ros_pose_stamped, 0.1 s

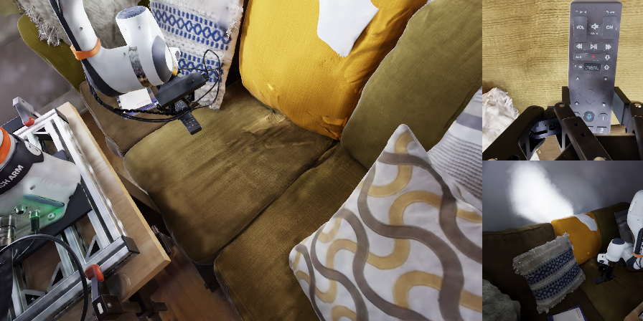R 374 127 283, -1 0 -100, -100 7 1, 45. Camera 253 -470 893, 21 44 -87, 77 -63 -13
pose: {position: {x: 0.3739, y: 0.1265, z: 0.2827}, orientation: {x: 0.681, y: -0.732, z: -0.004, w: 0.004}}
gripper: {position: 0.0448}

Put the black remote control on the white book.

pose: {position: {x: 0.3719, y: 0.1605, z: 0.2935}, orientation: {x: 0.660, y: -0.751, z: 0.003, w: 0.002}}
gripper: {position: 0.0052}
